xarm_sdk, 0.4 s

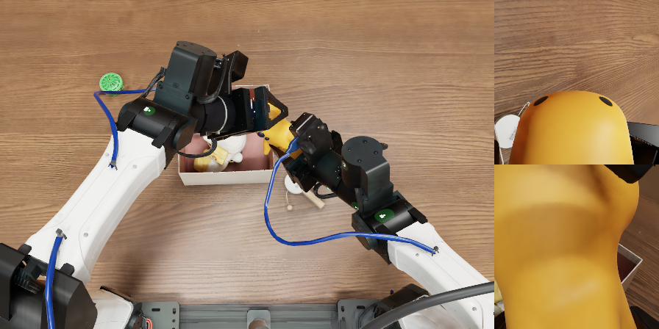R 311 -47 181, 67 62 -40, 71 -70 11, 53. L 333 -8 227, 25 -75 -61, -14 -65 75, 82. Camera 29 33 895, 31 -1 -95, -1 -100 1
right.set_servo_cartesian([311.4, -47.1, 181.4, 164.7, -65.7, 59.5])
right.set_gripper_position(488)
left.set_servo_cartesian([333.3, -8.0, 226.8, 129.1, -15.4, 6.1])
left.set_gripper_position(744)

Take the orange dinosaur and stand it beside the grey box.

right.set_servo_cartesian([311.6, -47.3, 181.3, 164.6, -65.6, 59.5])
right.set_gripper_position(436)
left.set_servo_cartesian([331.3, -12.6, 215.2, 129.9, -13.2, 5.9])
left.set_gripper_position(561)
